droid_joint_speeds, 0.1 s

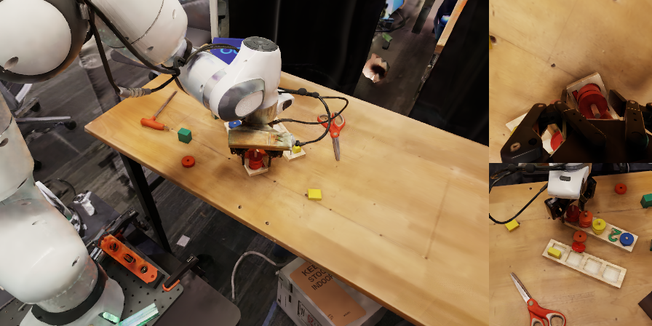R joints 0 7 -7 -137 1 144 -42, 497 -59 25, 0 -2 -100, -57 82 -2, 60. Camera 20 -427 698, 50 43 -75, 65 -76 0

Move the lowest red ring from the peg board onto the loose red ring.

[0.01, -0.04, -0.01, -0.03, -0.05, 0.02, 0.04, 0.31]
